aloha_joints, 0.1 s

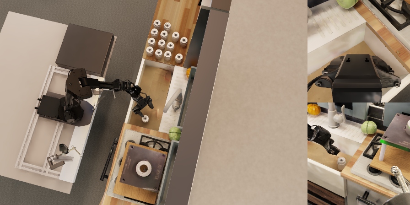R joints 33 21 38 -69 38 126, 308 93 13, 53 -37 -76, -57 -82 1, 47. Camera 399 -114 1241, -5 20 -98, 97 24 0
[0.571, 0.360, 0.658, -1.212, 0.661, 2.206, 0.94]

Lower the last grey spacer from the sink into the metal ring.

[0.492, 0.462, 0.651, -1.289, 0.653, 2.324, 0.96]
